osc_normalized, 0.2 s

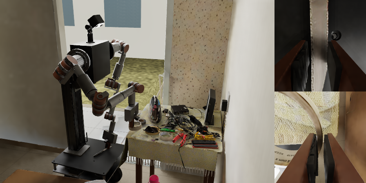R 391 -275 81, -1 -1 -100, -2 -100 1, 7. L -4 110 -411, -13 -32 -94, -94 35 1, 19. Camera 933 -1683 876, -32 88 -34, 94 34 0

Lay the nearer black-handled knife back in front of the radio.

[0.000, 0.000, 0.000, 0.000, 0.000, 0.000, 1.00, 0.004, 0.006, 0.000, -0.008, -0.002, 0.012, 0.55]
